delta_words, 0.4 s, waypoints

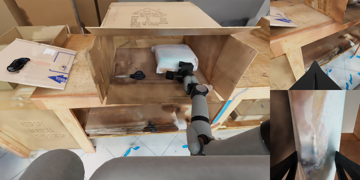R 261 468 647, -7 18 98, -2 -98 18, 56. L -493 432 201, 49 26 83, 86 -1 -50, 0. Base. Camera 541, -1 71 70, 100 1 0

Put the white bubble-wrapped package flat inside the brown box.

R right 2 down 16 near 4 tipnear 6 open 34 L right 0 tipaway 0 B500500500
